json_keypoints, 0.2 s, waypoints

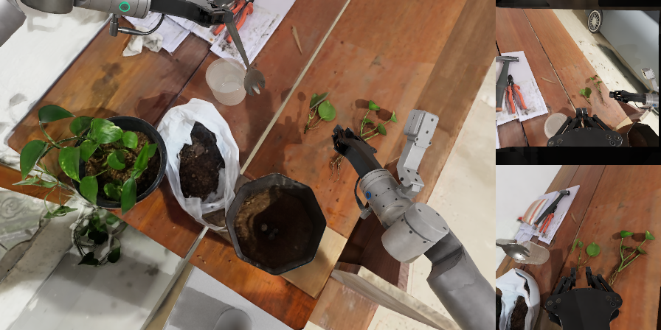R 533 -29 130, 69 53 -49, 31 -84 -45, 19. L 561 233 312, 56 -61 -56, -52 -78 34, 3. Camera 218 43 751, 26 12 -96, 41 -91 0
{"right": {"points": [450.3, -92.6, 189.5, 527.3, -13.0, 139.2, 539.7, -46.0, 121.5]}, "left": {"points": [493.7, 307.2, 378.7, 554.8, 224.5, 315.7, 566.8, 242.5, 308.0]}}

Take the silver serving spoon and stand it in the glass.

{"right": {"points": [463.6, -101.6, 188.9, 540.3, -32.0, 125.1, 543.4, -65.9, 104.3]}, "left": {"points": [503.1, 349.7, 381.8, 565.8, 268.8, 318.4, 576.1, 284.5, 311.7]}}
